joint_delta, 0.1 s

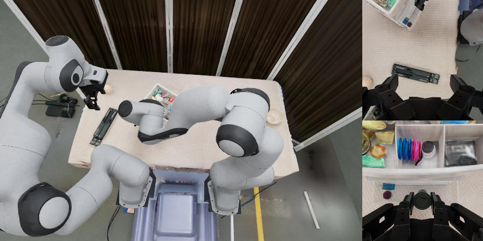R joints 6 8 58 -132 -35 128 75, 280 171 177, 29 -18 -94, -54 -84 0, 27. L joints -21 -54 35 -142 25 91 45, 281 392 377, -3 -6 -100, -100 0 3, 85. Camera -175 -2 1119, 46 2 -89, 6 -100 1

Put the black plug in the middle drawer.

R500507500502496499502473
